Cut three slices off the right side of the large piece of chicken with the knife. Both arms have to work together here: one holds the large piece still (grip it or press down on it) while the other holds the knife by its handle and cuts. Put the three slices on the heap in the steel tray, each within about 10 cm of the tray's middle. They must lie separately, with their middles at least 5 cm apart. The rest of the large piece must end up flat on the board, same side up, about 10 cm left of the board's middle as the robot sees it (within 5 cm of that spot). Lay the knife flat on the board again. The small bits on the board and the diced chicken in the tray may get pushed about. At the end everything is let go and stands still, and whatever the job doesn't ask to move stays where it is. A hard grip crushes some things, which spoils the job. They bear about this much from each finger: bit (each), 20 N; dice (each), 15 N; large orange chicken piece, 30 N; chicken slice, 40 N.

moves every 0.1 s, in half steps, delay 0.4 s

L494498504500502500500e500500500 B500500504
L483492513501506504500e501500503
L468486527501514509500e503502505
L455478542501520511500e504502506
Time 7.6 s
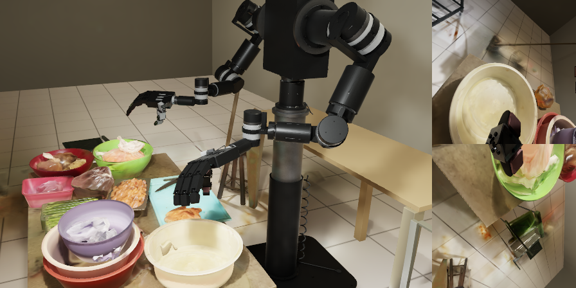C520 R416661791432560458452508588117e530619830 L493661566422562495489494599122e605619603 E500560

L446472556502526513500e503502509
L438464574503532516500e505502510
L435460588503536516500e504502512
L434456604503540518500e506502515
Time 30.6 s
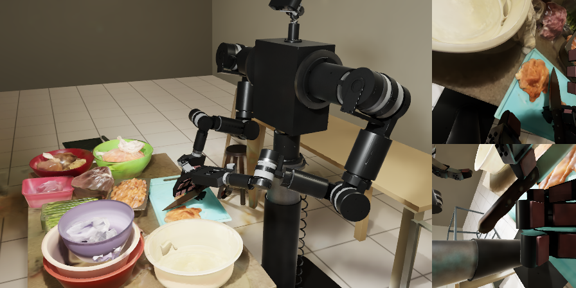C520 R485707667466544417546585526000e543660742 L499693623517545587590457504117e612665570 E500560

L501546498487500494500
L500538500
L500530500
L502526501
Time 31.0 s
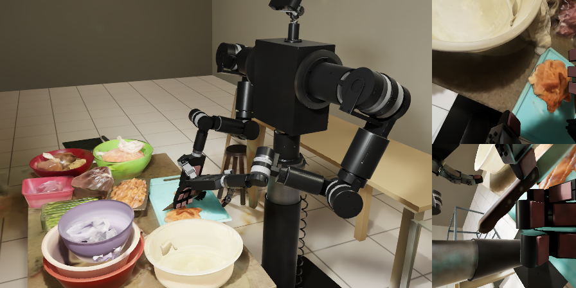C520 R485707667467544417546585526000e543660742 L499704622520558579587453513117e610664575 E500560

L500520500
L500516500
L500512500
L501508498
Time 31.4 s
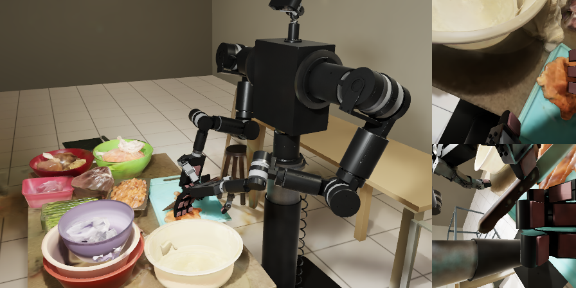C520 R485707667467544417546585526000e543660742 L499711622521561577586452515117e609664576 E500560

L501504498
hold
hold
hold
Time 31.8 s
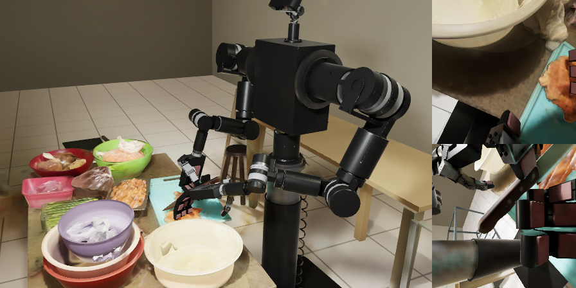C520 R485707667467544417546585526000e543660742 L499714623521561577586452515117e609664576 E500560

R503494499502498496500
R505488498503498493500
R508482497503500490500
R515480501503500488500e469504500
R520486505503500493500e476508513
R520496510504498497500
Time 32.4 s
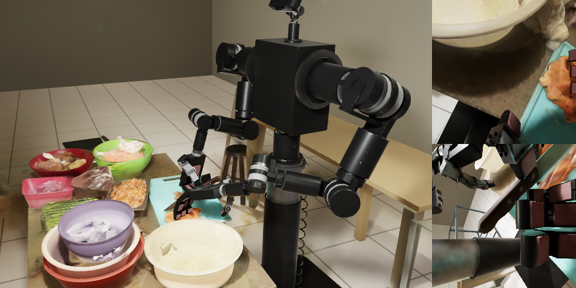C520 R486706667468545417548583527000e542660742 L499714622521561577586452515117e609664575 E500560

R522508509
R522514510
R521516512e509508531
R521514512e507510532
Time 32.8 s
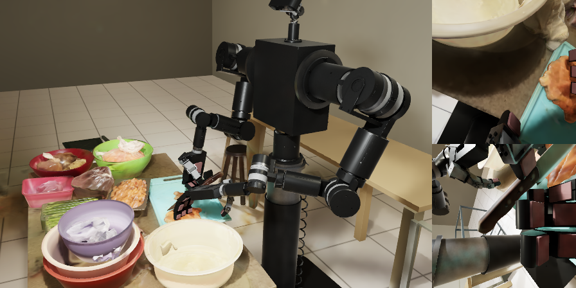C520 R489703668472549418553579530000e538660741 L499714622521561577586452515117e609664575 E500560

R523510518
R527506518
R523504516
R522502515
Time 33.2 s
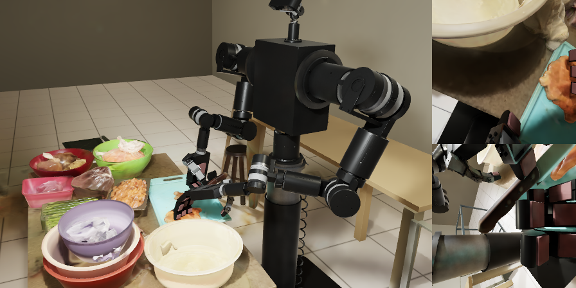C520 R494705670472550418553579530000e541661745 L499714622521561577586452515117e609664575 E500560

R515502510
R510502507e500504518
R505500503e496504513
hold
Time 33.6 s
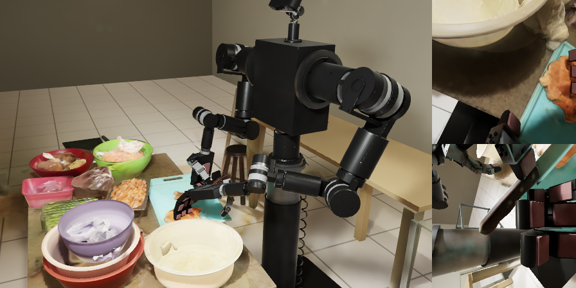C520 R499706673472550418553579530000e544662749 L499714622521561577586452515117e609664575 E500560

hold
hold
R495500502
R491500505
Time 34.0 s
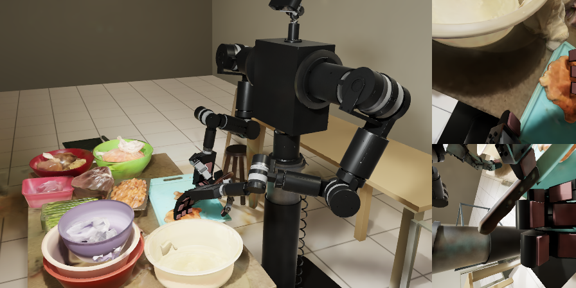C520 R501706674472550418553579530000e545662752 L499714622521561577586452515117e609664575 E500560

R484500515
R480500524
R475502537
R473502547
R475502552
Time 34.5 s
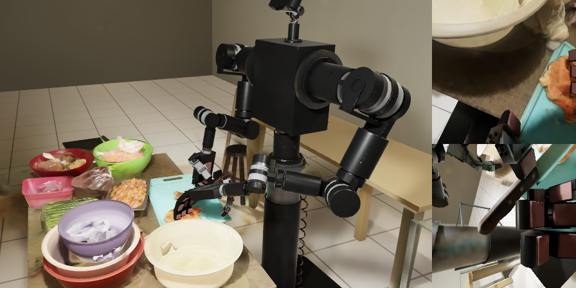C520 R499706675473550418553579530000e544662752 L499714622521561577586452515117e609664575 E500560

R476502553
R477502556
R477502556
R477502556
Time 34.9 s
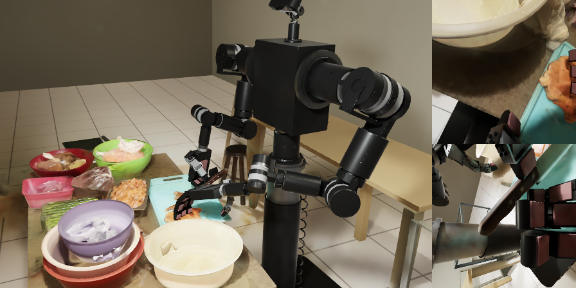C520 R494706683472550418553579530000e542663757 L499714622521561577586452515117e609664575 E500560

R477500556
R478502563500494500500
R478502569500490500500
R470502581500478500500
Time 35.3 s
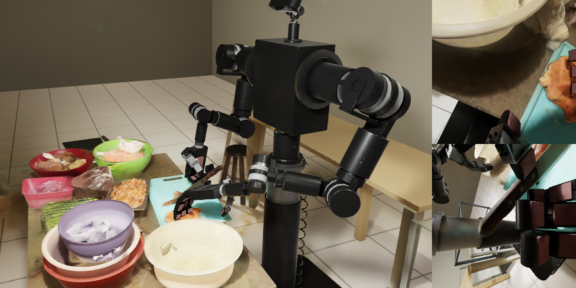C520 R490706695472550418553579530000e540664765 L499714622521561577586452515117e609664575 E500560

R464502587500466500500
R448502588500460500500
R438502588502456501500
R435500575501460503500
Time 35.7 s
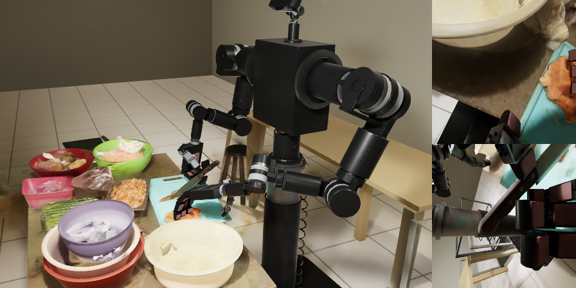C520 R485706709479550416551579534000e535664775 L499714622521561577586452515117e609664575 E500560

R436500563499464502500
R452500544500476500500
R467500526500486500500
R486500511500492500500
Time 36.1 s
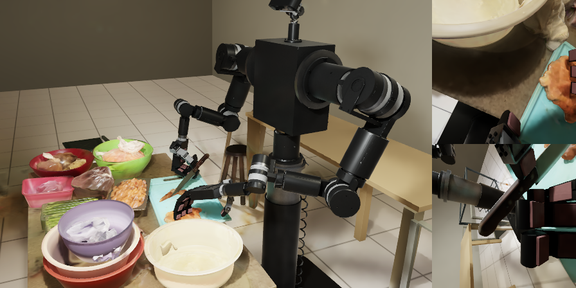C520 R475707727507550414538579549000e521662787 L499714622521561577586452515117e609664575 E500560

R495500502
hold
hold
hold
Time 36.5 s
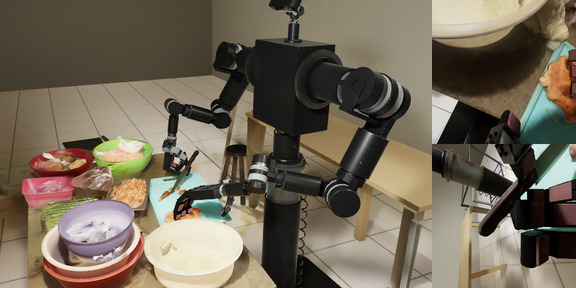C520 R467706735521550416528579554000e511659791 L499714622521561577586452515117e609664575 E500560

R503492499
R504484497
R507474486500502500500
R510468476499506502500
R515472450498512504500
R522480426497516501500
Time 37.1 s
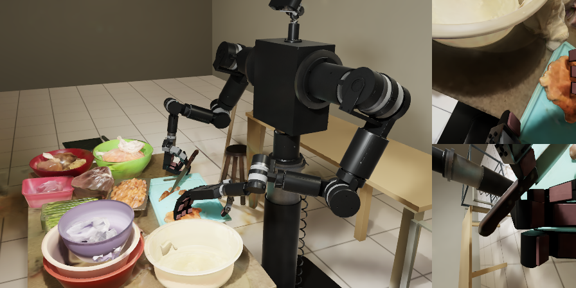C520 R467705735522550416528579554000e510659791 L499714622521561577586452515117e609664575 E500560

R529490408496520503500
R531498395496524505500
R534500392496522503500
R535500390496522503500
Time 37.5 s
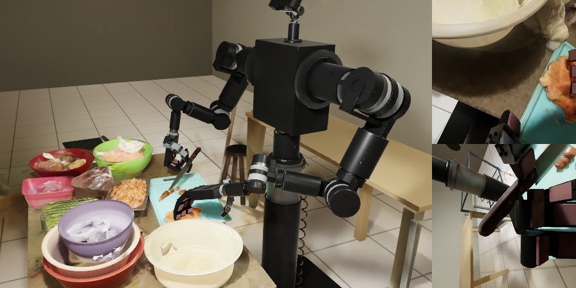C520 R469699727515550414532580551000e511660787 L499714622521561577586452515117e609664575 E500560

R535500390496524503500
R534500392496524503500
R533504400496522503500
R532508407496520503500
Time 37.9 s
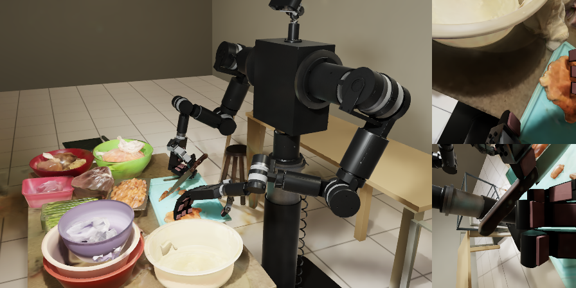C520 R475699705497548412538582543000e517663773 L499714622521561577586452515117e609664575 E500560

R528516420499516502500
R525522430499514502500
R519522443497512501500
R518522453497510501500
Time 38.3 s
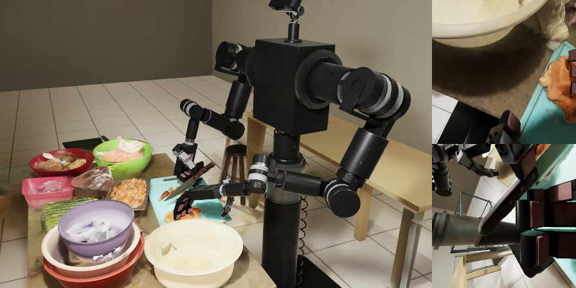C520 R481699683479545413544584533000e527664759 L499714622521561577586452515117e609664575 E500560

R513518469499506502500
R510512478500504500500
R503506488
R502502496
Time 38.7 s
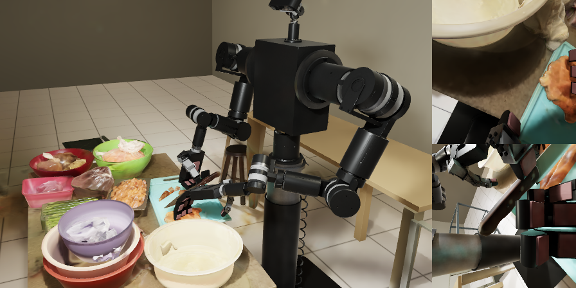C520 R485704670469544416546585527000e534663750 L499714622521561577586452515117e609664575 E500560

hold
hold
R501494498502498496500
R504488497503498493500
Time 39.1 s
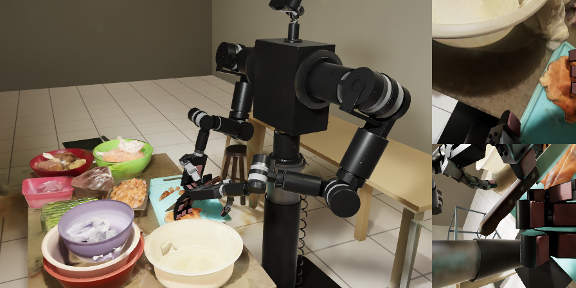C520 R487706666467544416546585526000e537662748 L499714622521561577586452515117e609664575 E500560

R508482497503500490500
R513480500503500488500
R518490504503500493500
R522500506502500496500
R522512509e505506518
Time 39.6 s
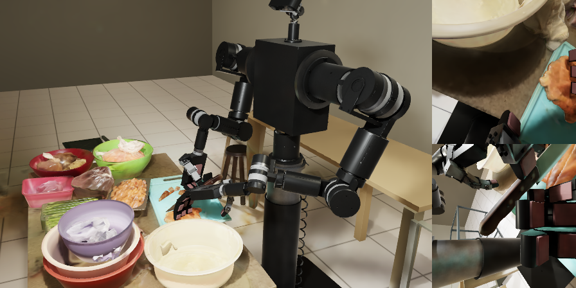C520 R488704666470547417550582528000e535662746 L499714622521561577586452515117e609664575 E500560

R518518509e507506523
R518518513
R521516512
R523512516
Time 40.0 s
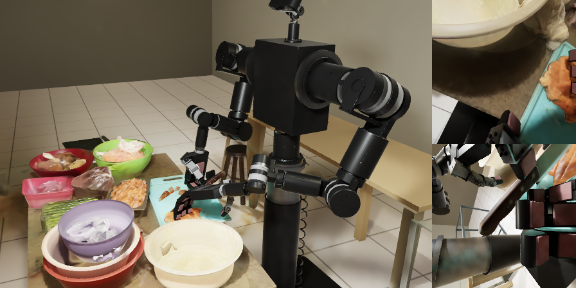C520 R492703666472549418553579529000e535662745 L499714622521561577586452515117e609664575 E500560

R525506517
R523504516
R523504516
R517502511
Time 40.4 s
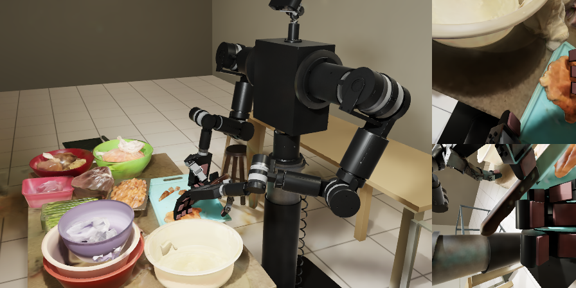C520 R496706669471549418553579529000e538663749 L499714622521561577586452515117e609664575 E500560

R512502508
R505502504
R502500501
hold
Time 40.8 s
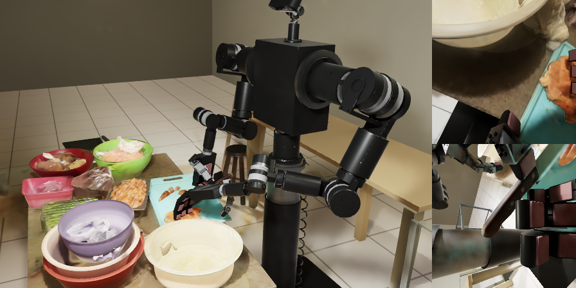C520 R501706672471549418553579529000e542663752 L499714622521561577586452515117e609664575 E500560

hold
R496502503
R493504505
R486504515
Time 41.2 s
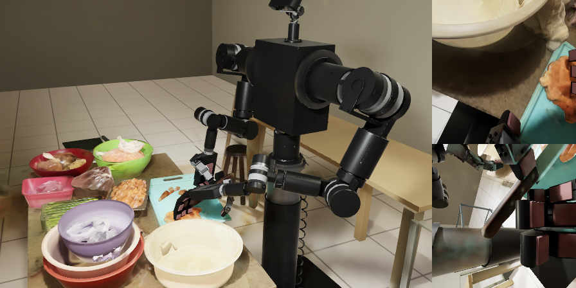C520 R502707672472549418553579529000e543663753 L499714622521561577586452515117e609664575 E500560

R480504524
R475504539
R476504550
R476504555
R477502556
R480500564500496500500
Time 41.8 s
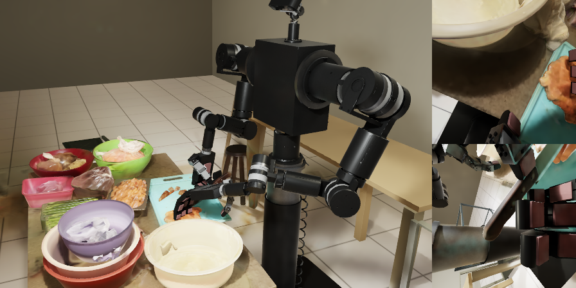C520 R499707676472549418553579529000e542663756 L499714622521561577586452515117e609664575 E500560

R482500569500492500500
R477502580502482501500
R471502588502474501500
R454502591500466500500
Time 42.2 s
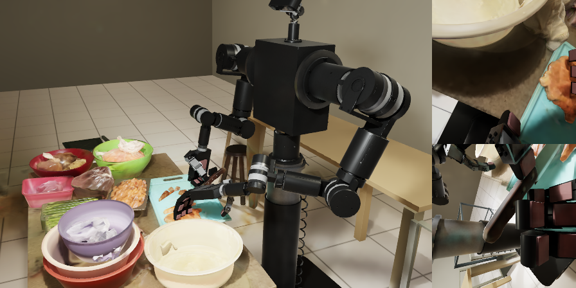C520 R494707688473549417553579530000e539664764 L499714622521561577586452515117e609664575 E500560

R441502589500460500500
R435500575502464501500
R439500562500468500500
R455500538499478502500
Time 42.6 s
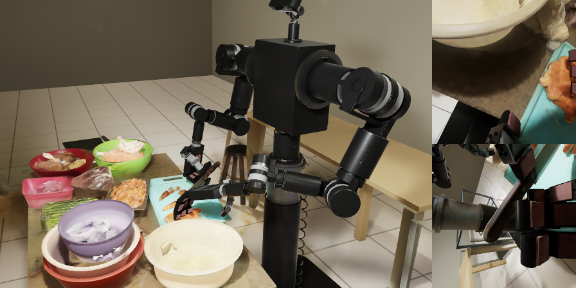C520 R489707705488549414547579539000e532664777 L499714622521561577586452515117e609664575 E500560

R471500524500488500500
R488500510
R495500502
hold
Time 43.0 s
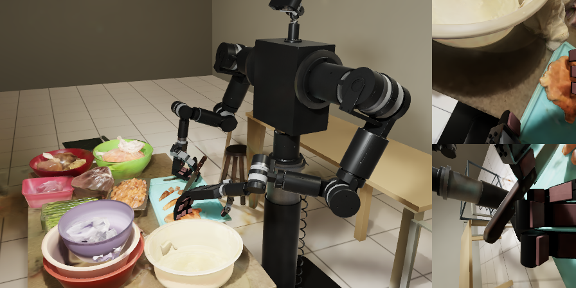C520 R477707720511549414535579550000e518662786 L499714622521561577586452515117e609664575 E500560

hold
hold
hold
R500494500
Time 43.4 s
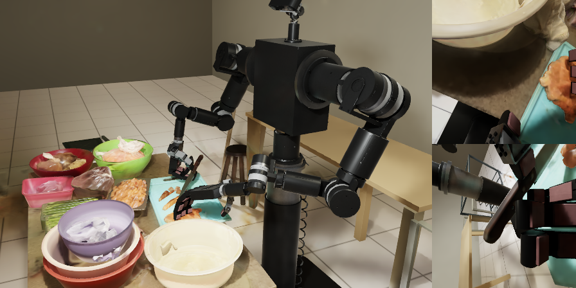C520 R475707722515549414533579551000e514661787 L499714622521561577586452515117e609664575 E500560

R500484500
R495474493499496502500
R492466485501492503500
R482472469502486501500
R473482454500480500500
R473502454500480500500
R477518460500482500500
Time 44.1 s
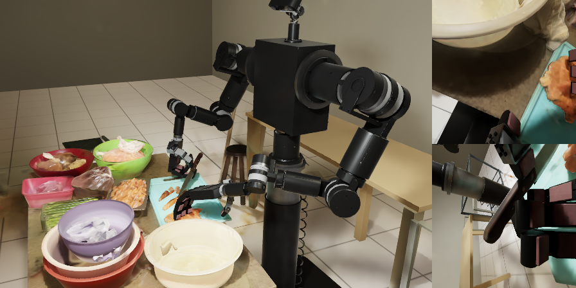C520 R474702720517550415532579552000e510661785 L499714622521561577586452515117e609664575 E500560

R490526475500496500500
R498530490500508500500
R504524506501516498500
R505516513500522500500
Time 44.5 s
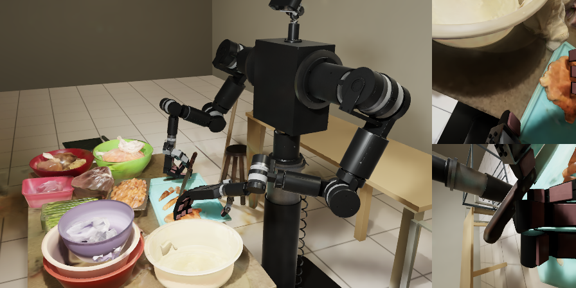C520 R469702712529550418524579557000e503660778 L499714622521561577586452515117e609664575 E500560

R504508520500518500500
R501504525500514500500
R496500518500508500500
R497500512
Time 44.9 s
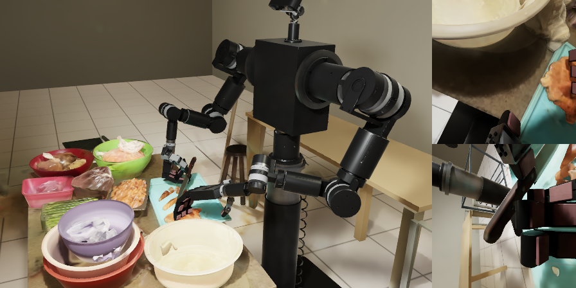C520 R469707711522550416529579554000e504661777 L499714622520561577586452515117e610664575 E500560

R497500505
hold
hold
hold
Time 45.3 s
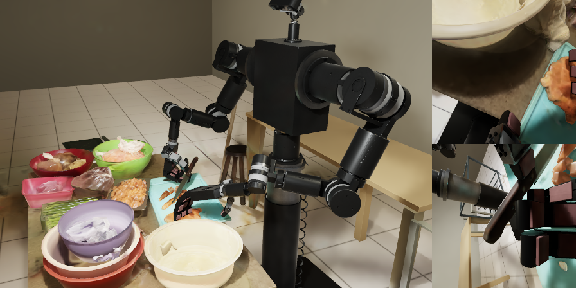C520 R469707714515550415533579552000e508661780 L499714622520561577586452515117e610664575 E500560

R500494500
R500486500
R497476496500496500500
R497468496500494500500
R494474490500486500500
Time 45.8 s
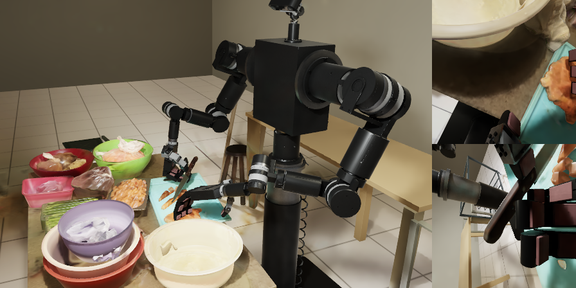C520 R468707715515550415533579552000e507661781 L499714622520561577586452515117e610664575 E500560

R493482488500478500500
R492500485500480500500
R494516486500482500500
R497526492500492500500
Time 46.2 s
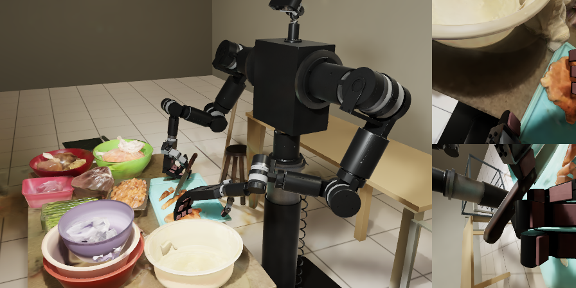C520 R468701714520550416530579554000e503660779 L499714622520561577586452515117e610664575 E500560

R500530496500504500500
R504524500500514500500
R507518504500520500500
R506510510500518500500
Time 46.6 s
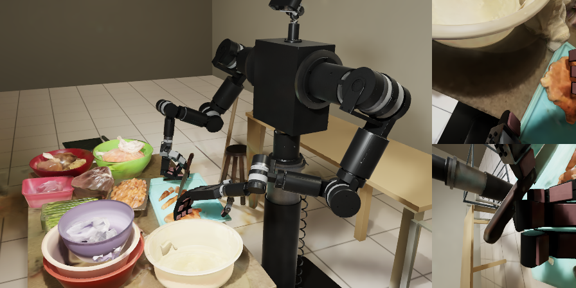C520 R467703712530550419524579557000e499659776 L499714622520561577586452515117e610664575 E500560

R505504513500516500500
R503502512500510500500
R503500512
R501500507
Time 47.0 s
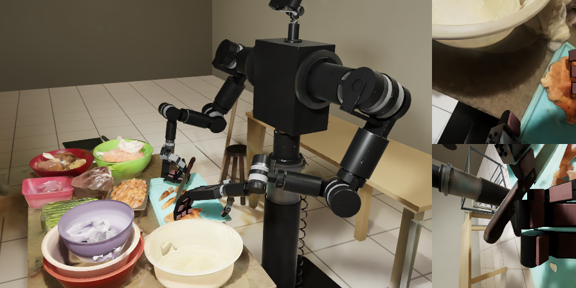C520 R467707712521550416530579554000e503661778 L499714622520561577586452515117e610664575 E500560

hold
hold
hold
R498500495505504504500
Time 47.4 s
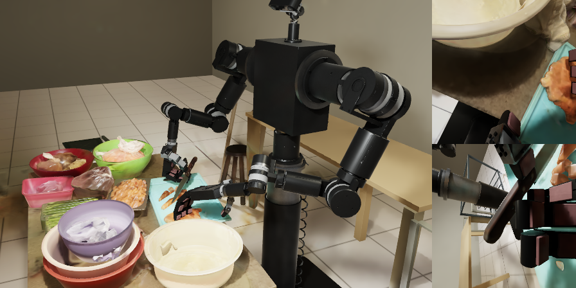C520 R468707714516550415533579552000e506661780 L499714622520561577586452515117e610664575 E500560

R497500488507506508500
R503498486511508514500
R506498487514512518500
R511500496510512512500
R511500505507512508500
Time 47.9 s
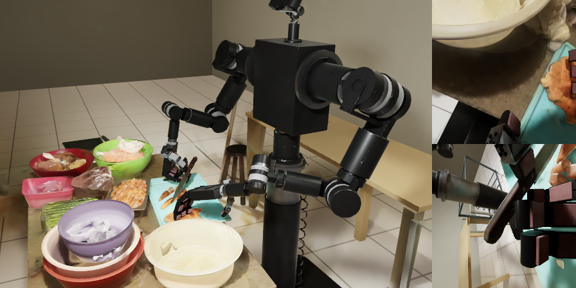C520 R467707714513552416532578553000e507661779 L499714622520561577586452515117e610664575 E500560

R505500512505508504500
R505500513
R501500507
hold
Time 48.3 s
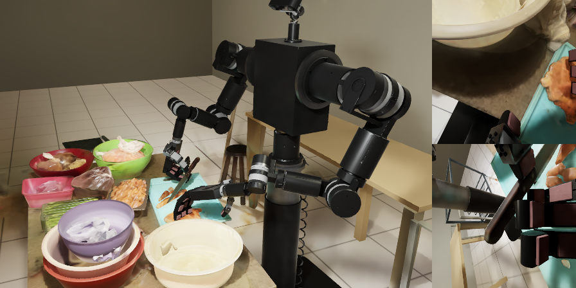C520 R468707712500560420530577557000e510662778 L499714622520561577586452515117e610664575 E500560

hold
hold
R500494500
R503486499
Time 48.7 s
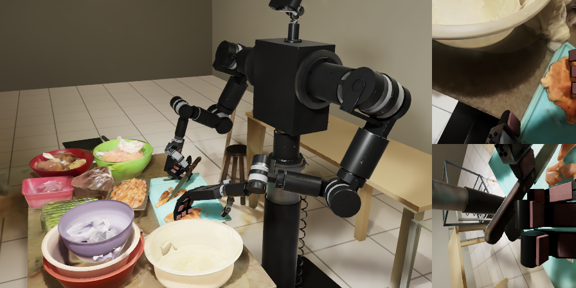C520 R469707714497561420530576557000e511662779 L499714622520561577586452515117e610664575 E500560

R499476502
R498468504
R493470514499496502500
R486476524499492502500
R480488537502490501500
R478496545501488503500
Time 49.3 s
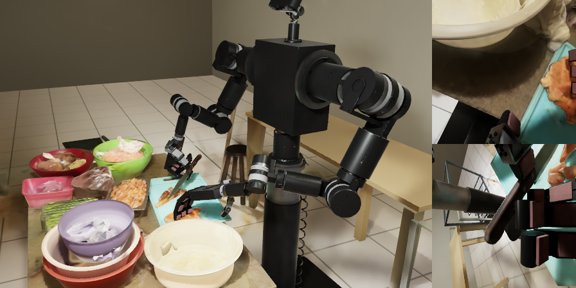C520 R470703715497561421530576557000e510662779 L499714622520561577586452515117e610664575 E500560

R478502545499490502500
R479508543500490500500
R484516532502492501500
R489522522
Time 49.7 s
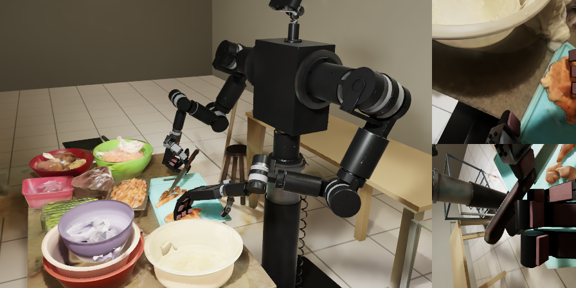C520 R467699721502561421525577559000e506661782 L499714622520561577586452515117e610664575 E500560

R497526510
R500530504
R496524503
R494518504
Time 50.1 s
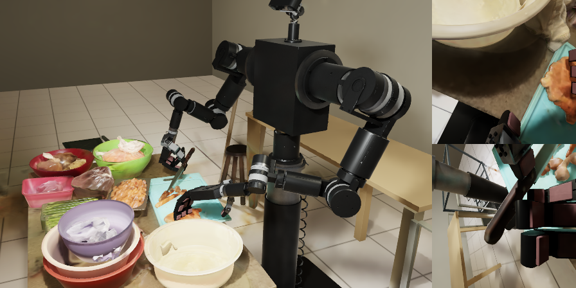C520 R463701728507561421521577561000e506659788 L499714622520561577586452515117e610664575 E500560

R491510505500502500500
R488504505
R489500504500504500500
R490500502
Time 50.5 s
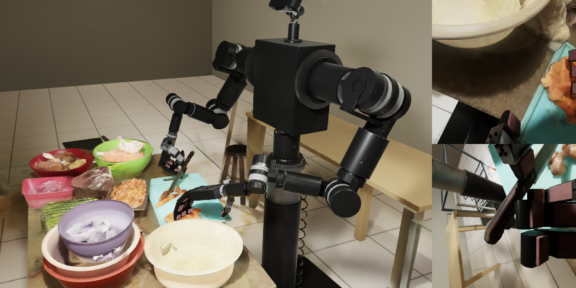C520 R462706729507561421520577561000e507659790 L499714622520561577586452515117e610664575 E500560

R495500502
hold
hold
hold
